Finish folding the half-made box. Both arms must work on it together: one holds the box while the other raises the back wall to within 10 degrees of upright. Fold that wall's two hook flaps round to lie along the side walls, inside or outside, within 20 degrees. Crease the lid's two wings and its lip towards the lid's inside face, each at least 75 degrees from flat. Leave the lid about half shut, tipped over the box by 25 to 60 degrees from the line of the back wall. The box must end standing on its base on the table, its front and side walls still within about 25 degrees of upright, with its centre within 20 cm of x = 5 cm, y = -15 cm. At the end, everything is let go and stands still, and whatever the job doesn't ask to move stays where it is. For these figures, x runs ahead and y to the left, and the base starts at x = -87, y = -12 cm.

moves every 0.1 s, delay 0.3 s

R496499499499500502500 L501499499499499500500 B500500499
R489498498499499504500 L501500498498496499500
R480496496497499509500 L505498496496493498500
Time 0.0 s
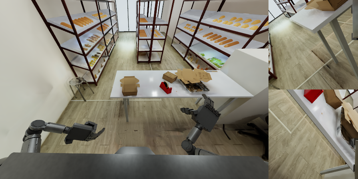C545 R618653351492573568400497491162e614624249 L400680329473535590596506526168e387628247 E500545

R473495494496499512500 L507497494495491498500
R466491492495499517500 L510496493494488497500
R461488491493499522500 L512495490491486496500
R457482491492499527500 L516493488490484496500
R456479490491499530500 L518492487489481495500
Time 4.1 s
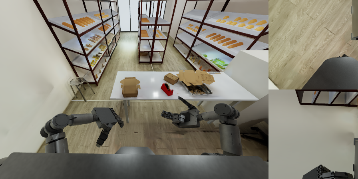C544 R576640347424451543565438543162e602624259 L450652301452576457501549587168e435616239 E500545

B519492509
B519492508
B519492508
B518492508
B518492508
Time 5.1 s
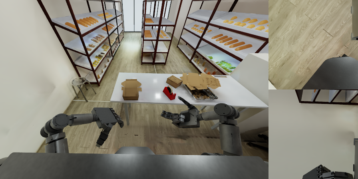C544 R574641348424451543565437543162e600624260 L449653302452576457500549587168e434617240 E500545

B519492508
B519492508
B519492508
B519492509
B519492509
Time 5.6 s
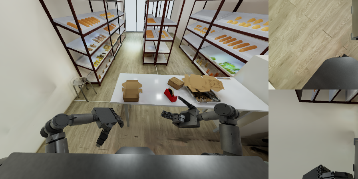C544 R576639348425451544566437542162e601622259 L450651303452576457501549587168e435615241 E500545

B519491509
B519491508
B518491508
B518492508
B518492508
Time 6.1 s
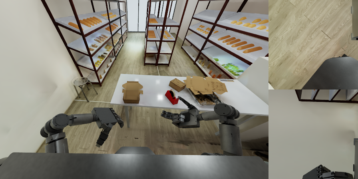C545 R576642347425451544566437542162e601625258 L450654303451576458502549587168e434618241 E500545

B519492509
B519492509
B519492509
B519492509
B519492508
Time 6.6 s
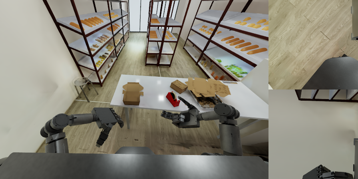C543 R576638353424451543565437543162e602621265 L451650306452576457500549587168e436614244 E500545

B519492508
B519492508
B519492508
B519492509
B518492509
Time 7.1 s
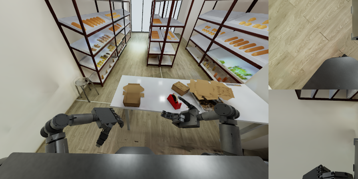C545 R577640348425451543565437543162e602623259 L451652302452576457501549587168e436615240 E500545

B518492509
B518491509
B519491508
B519491508
B519492508
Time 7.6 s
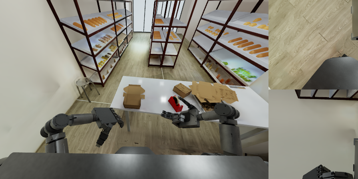C543 R575633351425451545566437541162e599616262 L449645308451576458503549587168e432609246 E500545

B519492508
B519492509
B519492509
B519492509
B518492509
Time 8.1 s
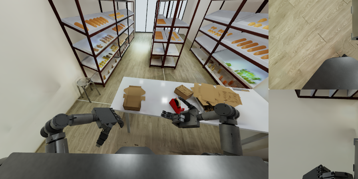C544 R576641348425451543565437543162e601625260 L450653302452576457501549587168e435617240 E500545

B518492508
B518492508
B518492508
B519492508
B519491509
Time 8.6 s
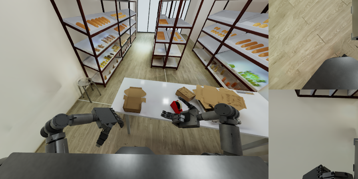C544 R575641349425451544565437543162e600624260 L449653303452576457501549587168e434616241 E500545

B519491509
B519491509
B519492509
B519492508
B518492508
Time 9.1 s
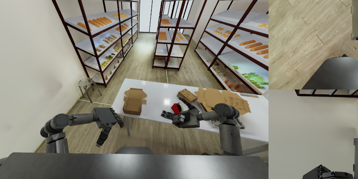C544 R574640352425451543565437543162e599623264 L448652306452576457501549587168e433616244 E500545

B518492509
B518492508
B518492508
B519492509
B519491509
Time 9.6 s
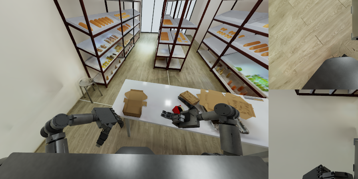C544 R573638349425451544565437543162e599622261 L448650304452576457501549587168e433614242 E500545

B519491509
B519491509
B519492508
B518492508
B518492508
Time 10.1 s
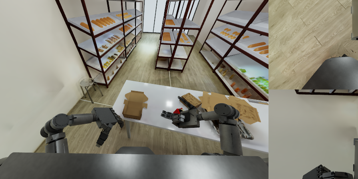C544 R576639349425451544566437542162e601623261 L450651304452576457501549587168e435615242 E500545

B518492508
B518492508
B519492509
B519491509
B519491509
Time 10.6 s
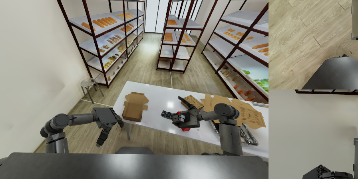C544 R575639350424451543565437543162e601622261 L450651304452576457501549587168e435615241 E500545

B519491509
B518492508
B518492508
B518492508
B518492508
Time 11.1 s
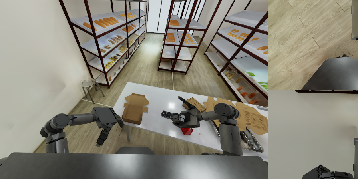C544 R575639349425451544566437542162e600622260 L449651304452576457501549587168e433615242 E500545

B519491509
B519491509
B519491509
B519492509
B518492508
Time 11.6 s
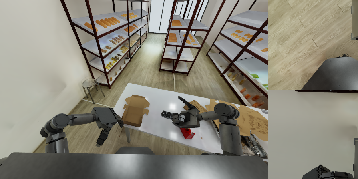C544 R572641347424451542565437544162e599624260 L447653300453576456500549587168e433616238 E500545

B518492508
B518492508
B518492508
B519492509
B519491509
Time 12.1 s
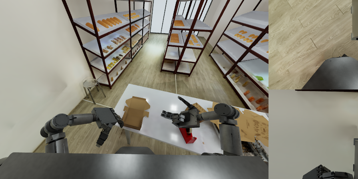C544 R575640349425451543565437543162e600623261 L449652304452576457501549587168e434616241 E500545

B519491509
B518491509
B518491508
B518492508
B518492508
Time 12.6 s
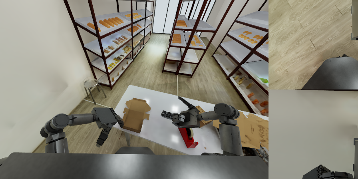C544 R574638350424451543565437543162e599622262 L448650304452576457501549587168e433614242 E500545

B519492508
B519492509
B519492509
B519492509
B518492508
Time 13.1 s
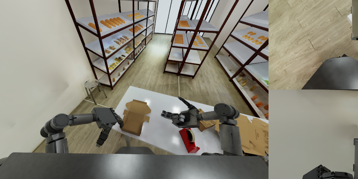C544 R575639349424451543565437543162e601622261 L449651303452576457500549587168e435615241 E500545

B518492508
B518492508
B518492508
B519492509
B519492509
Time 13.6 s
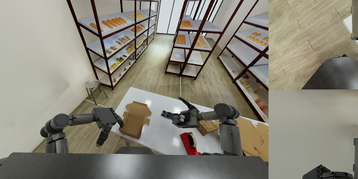C544 R576641349425451544565437543162e602624261 L451653304452576457501549587168e436617241 E500545

B519492509
B514494506
B509496504
B505498502
hold
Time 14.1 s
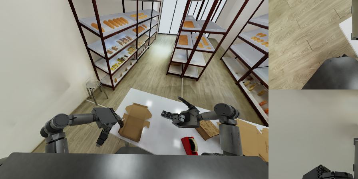C544 R576640350424451543565437543162e601623261 L450652304452576457501549587168e435615242 E500545

hold
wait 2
R498502500 L510502495500499500500
R497505500 L520504490500498499500
R493510501500502499500 L533508483500498499500e491503474
R490513501499503499500 L542511479500497500500e488504471
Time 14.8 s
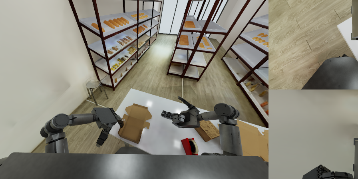C543 R577639349425451544566437542162e602623261 L452651304452577457501549587168e436615241 E500545

R486516500498502499500 L535515480501499501500
R486519501498503498500e497503488 L528517485501499500500
R485521501498503498500e498503487 L518528491e481509492
R484523500498503497500 L511538494e472515500
R484520501499503497500 L503536497
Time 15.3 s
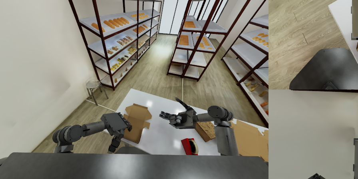C543 R574644350425453547566436540162e599623258 L468655297455578456497548588168e433615230 E500545

R484520500499502498500 L500531499
R487518500498502498500e502502492 L500525499
R488516501498503499500e506502493 L499524499e484508505
R492512500 L500517500e485507507
R495508499500500499500 L499511501
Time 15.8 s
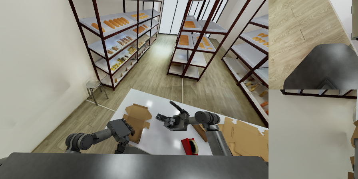C543 R565656352427457553565434538162e595624252 L473673294455578455496548588168e424619227 E500545

R497503500 L499506500
hold
hold
hold
hold
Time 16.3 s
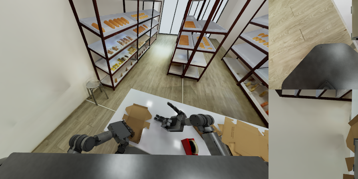C543 R562660352427459555565434537162e596625251 L473680294455577455496548587168e419622228 E500545

L500501500
L500503500
L500504500
L500504500
L500504500
L500503500e494503504
L500503500e493503505
L500503500
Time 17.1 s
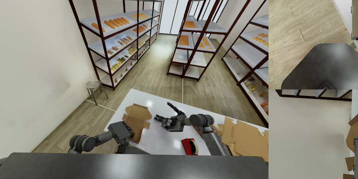C543 R562660352427459555565434537162e596625251 L473682294455577455496548587168e418622228 E500545

L500503500
L500502500
hold
hold
hold
